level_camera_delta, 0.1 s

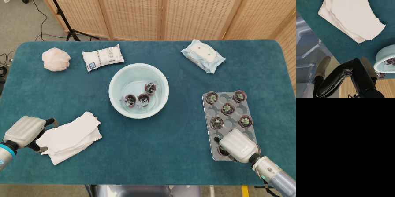R 277 771 96, -20 97 -16, -63 0 78, 51, tips -20 91 124, -36 133 144, -29 81 87, -42 78 75, -55 82 61. L -361 682 131, 50 85 -15, 28 0 96, 70, tips 33 79 128, 49 139 137, 46 76 89, 53 76 66, 69 76 56. Camera 859, -2 93 37, 100 2 0

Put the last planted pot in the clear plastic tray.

R499506500500500500487t500500500i500500500 L500500500500500500503t500501500i500500500
